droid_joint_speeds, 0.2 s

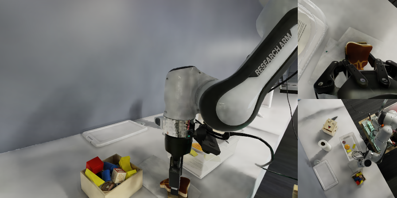R joints 16 -2 21 -146 0 144 6, 357 271 26, 0 0 -100, -52 85 0, 56. Camera 135 594 359, 72 -67 -19, -67 -74 3

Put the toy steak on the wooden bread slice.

[-0.01, 0.05, 0.00, -0.01, -0.03, 0.06, 0.02, 0.75]
